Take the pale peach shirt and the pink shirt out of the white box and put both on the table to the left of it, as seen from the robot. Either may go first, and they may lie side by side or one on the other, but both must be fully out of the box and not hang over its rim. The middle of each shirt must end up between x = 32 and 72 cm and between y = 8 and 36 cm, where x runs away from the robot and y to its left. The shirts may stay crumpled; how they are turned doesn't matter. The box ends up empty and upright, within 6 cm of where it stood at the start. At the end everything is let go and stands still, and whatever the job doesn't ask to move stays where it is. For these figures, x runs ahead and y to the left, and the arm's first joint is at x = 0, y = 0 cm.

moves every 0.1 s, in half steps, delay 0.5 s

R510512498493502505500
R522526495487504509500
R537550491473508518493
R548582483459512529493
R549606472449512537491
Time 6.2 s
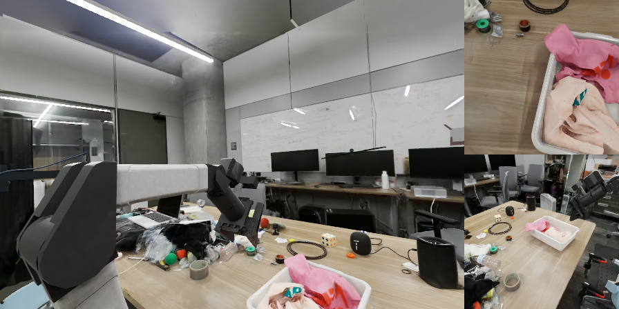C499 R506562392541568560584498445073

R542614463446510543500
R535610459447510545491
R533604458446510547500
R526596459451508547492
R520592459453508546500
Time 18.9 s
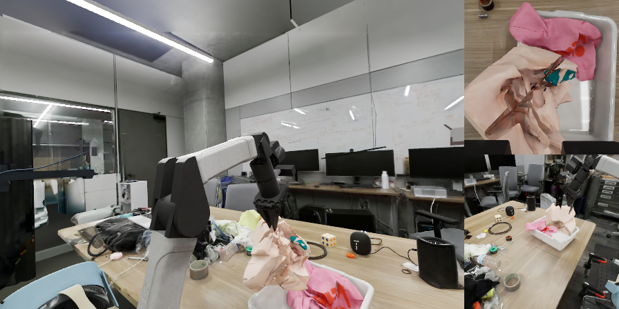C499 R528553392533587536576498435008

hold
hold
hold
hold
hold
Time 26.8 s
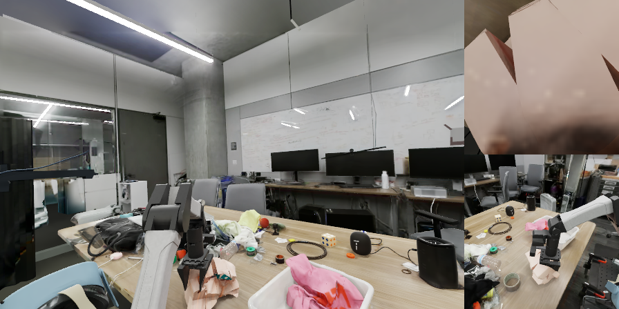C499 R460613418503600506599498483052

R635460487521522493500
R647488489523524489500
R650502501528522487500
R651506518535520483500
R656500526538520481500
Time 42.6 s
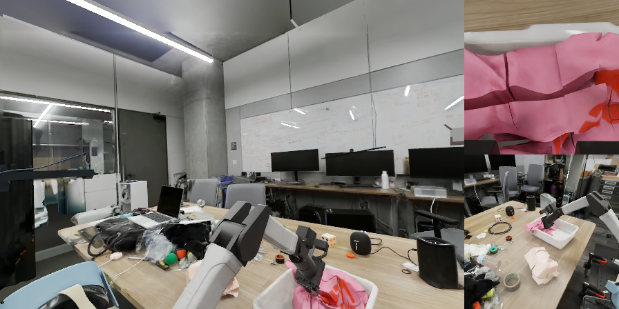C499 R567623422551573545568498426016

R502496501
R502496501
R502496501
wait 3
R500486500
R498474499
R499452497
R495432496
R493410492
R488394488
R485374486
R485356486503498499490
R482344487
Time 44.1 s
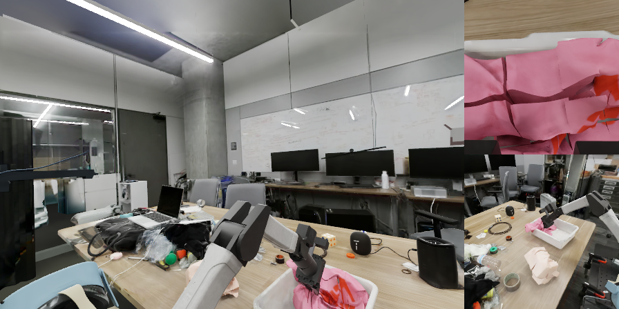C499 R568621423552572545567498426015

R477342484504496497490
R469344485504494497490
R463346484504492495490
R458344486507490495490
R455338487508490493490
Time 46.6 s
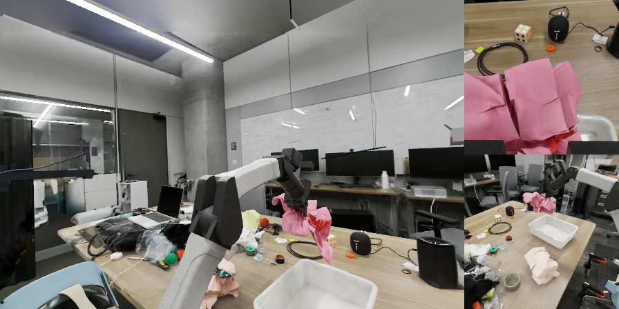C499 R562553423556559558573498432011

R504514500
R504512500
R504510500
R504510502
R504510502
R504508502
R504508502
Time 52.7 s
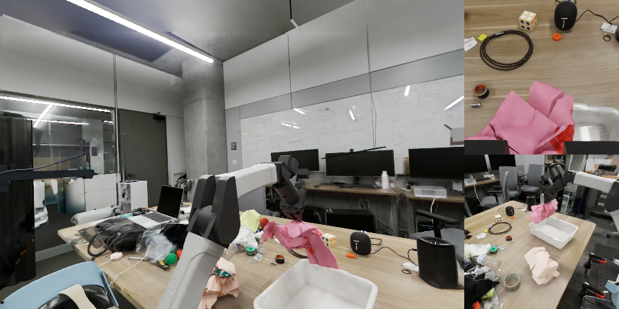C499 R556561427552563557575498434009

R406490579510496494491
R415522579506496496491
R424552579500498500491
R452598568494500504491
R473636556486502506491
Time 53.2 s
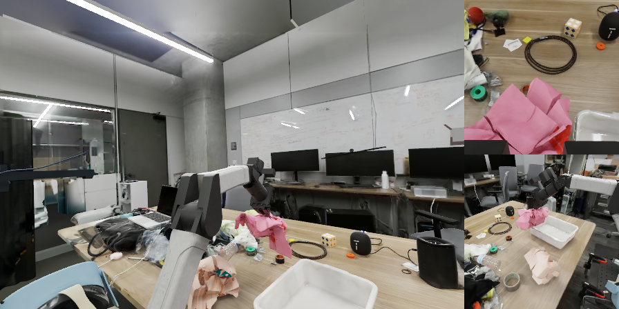C499 R530559446547559566583497444009

R496652536482504509491
R507656523480506508491
R513652515480506508491
R513646515482506509491
R514638513485504508491
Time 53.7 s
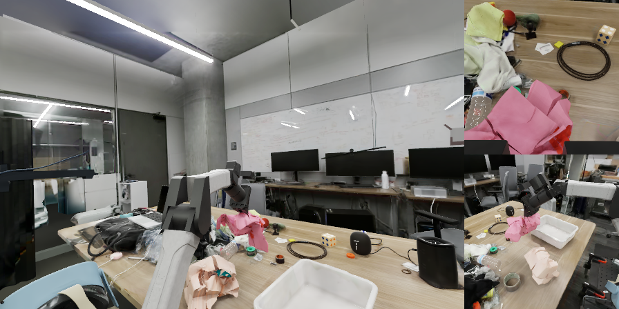C499 R511564460542557571587498450009

R514634509485504508491
R511626505488504507491
R510620503489504508491
R510610498490504506491
R508610497489502508491
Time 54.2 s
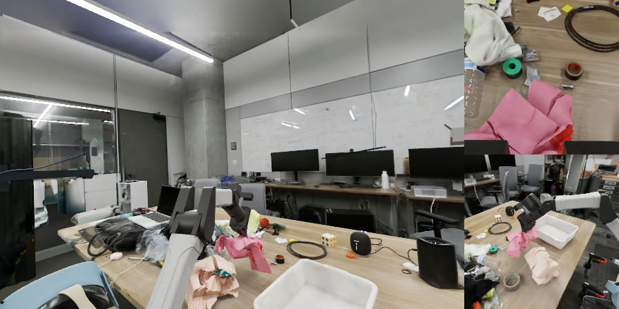C499 R510588464539567563587497450009

R504610491487502509491
R503604488485502508491
R504582487488502507491
R505560489493502505491
R504548491493502505540
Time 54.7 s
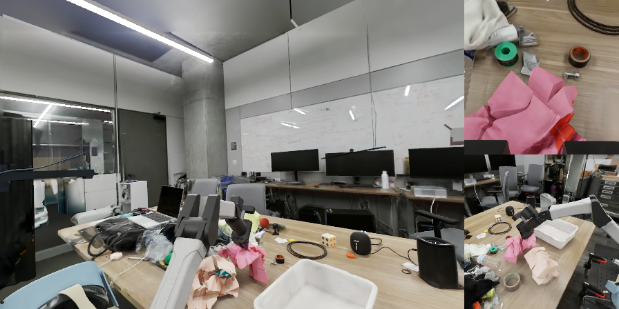C499 R511602466538570561586497450009

R504544491494502504540
R505540494496502505537
R505540494496502505516
R504540491493502505500
R501538489493500505500
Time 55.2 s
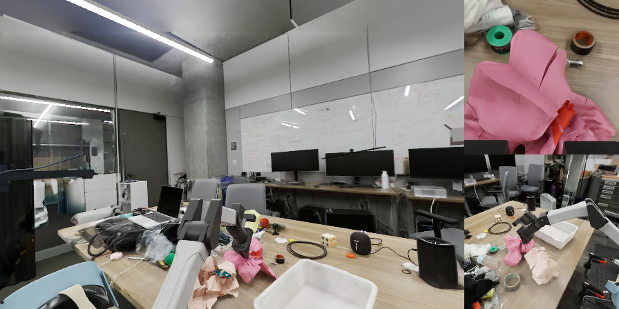C499 R511611465537572558586496450011

R497526492494500504500
R493506497
R492498498
R492498498
R492498498
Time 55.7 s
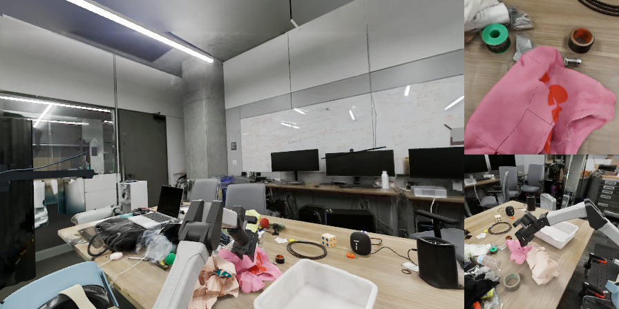C499 R512614465538573557586496448052

R494498499
R495498497
R497498496
R497498496
R499498497
R499498497
R499496497
hold
R500496500
R501496498
R500496500
R500496500
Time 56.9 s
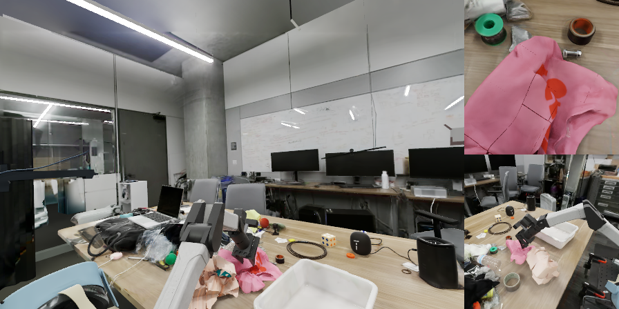C499 R512617464537574556585497448052

R502496501
R502496501
R501494503
R499494502
R501494503
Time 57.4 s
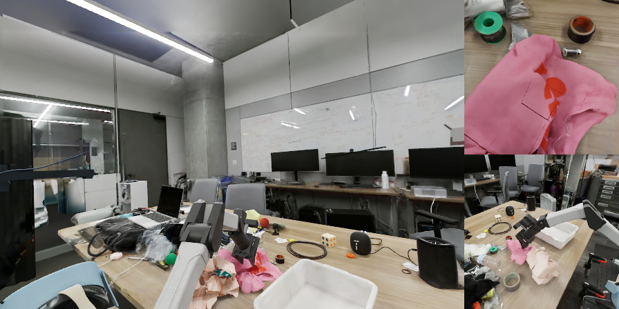C499 R512617464537575556585497448052

R501494503
R501494503
R501494503
R501494503
R503474504
R503452504504500497500
R502414505509500495500
R503382508512500494500
R502344505514500494500
R504312506520500492500
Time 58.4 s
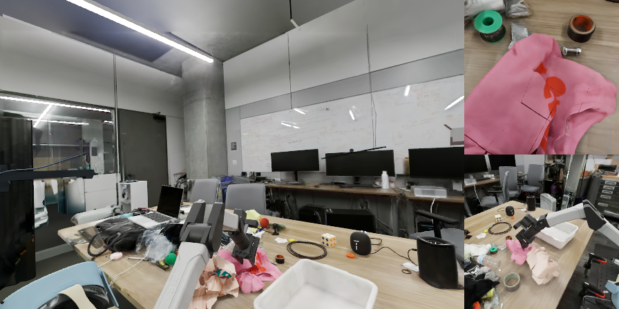C499 R512617464536575555585496448052

R484312477515498492500
R466330446509496495500
R441372410498492499500
R423414387489490504500
R409448376481488507500
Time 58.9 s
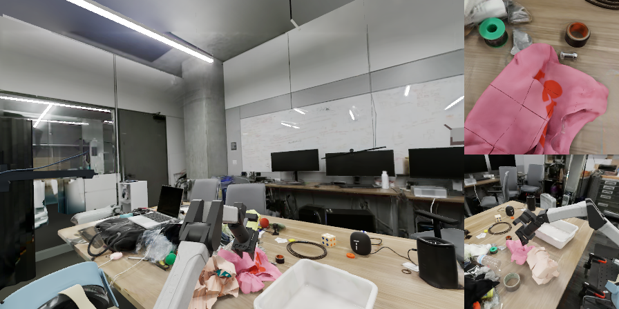C499 R512607463536575555585496448052

R407458375480488508500
R412460380480488508500
R415454381483490507500
R433458403488492507500
R445470420490494506500
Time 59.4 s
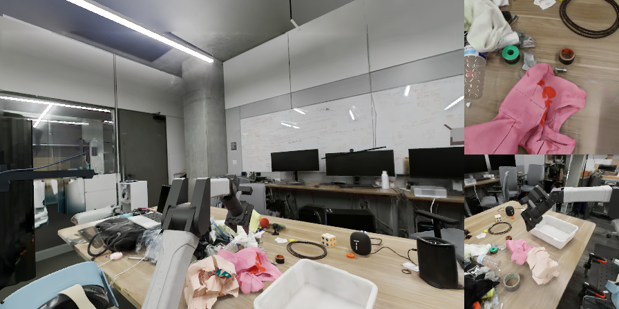C499 R505577451536573559587497450052

R466488450491496505500
R481506471492498503500
R489510486
R491508491
R493506497
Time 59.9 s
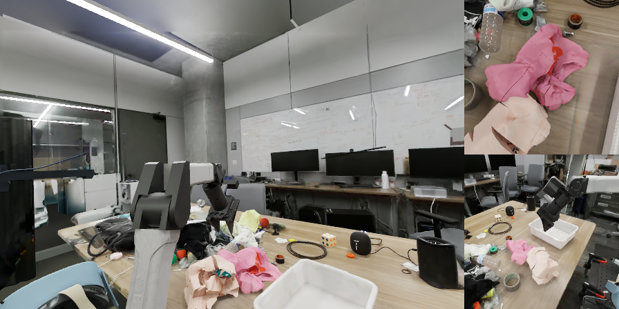C499 R489567430529580553590497457052

R492506498
R494504499
R496500500
R498492504
R502488505507500499500
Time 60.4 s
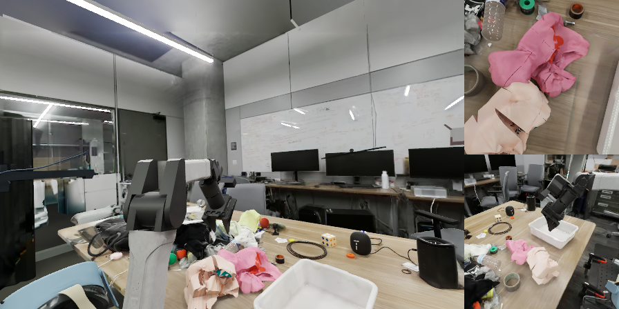C499 R487566425527582550590496457052

R502488505507500499500
R502492505
R502496510
R504500511
R503502508
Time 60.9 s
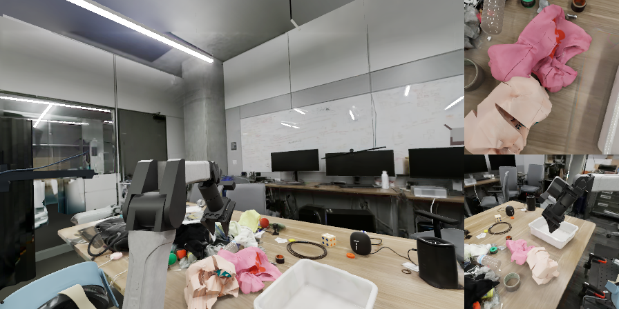C499 R486568424526583549591496458052

R502504505
R501504503
R502504501
hold
R501504498
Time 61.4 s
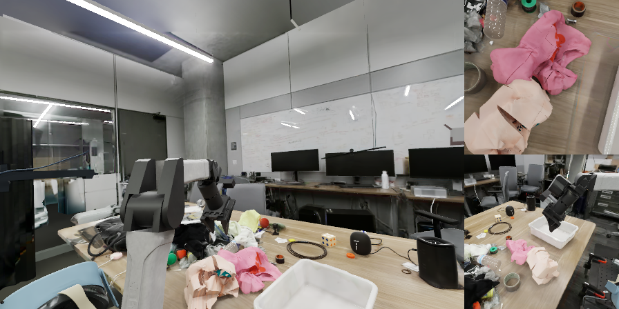C499 R486567424527582551591497458052

hold
hold
hold
hold
hold
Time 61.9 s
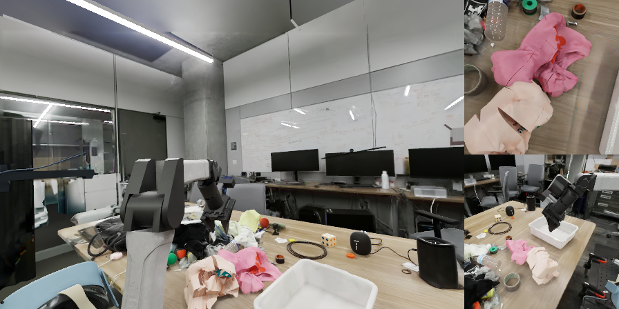C499 R486566425527582552591497458052

hold
hold
hold
hold
hold
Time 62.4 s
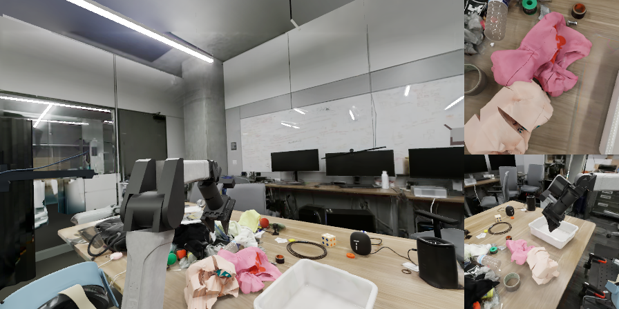C499 R486567425527582551591497458052

hold
hold
hold
hold
hold
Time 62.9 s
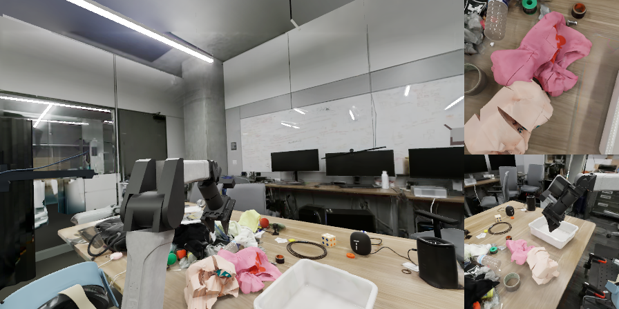C499 R486567425526582551591497458052

done
